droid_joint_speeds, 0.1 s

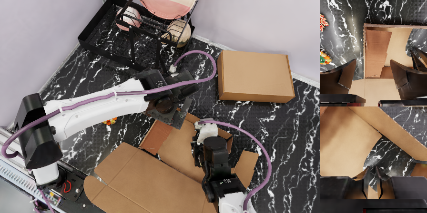R joints 35 95 43 4 0 -1, 311 -85 20, 55 39 -74, 59 -81 1, 15. L joints -36 116 99 -62 -7 -37, 331 68 96, 23 -2 -97, 3 -100 3, 85. Camera 146 -20 750, 31 17 -94, 45 -89 -1

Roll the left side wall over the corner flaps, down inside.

[0.00, -0.01, -0.01, 0.00, 0.00, 0.00, 0.82, 0.00, 0.00, 0.00, 0.00, 0.00, -0.02, 0.01]
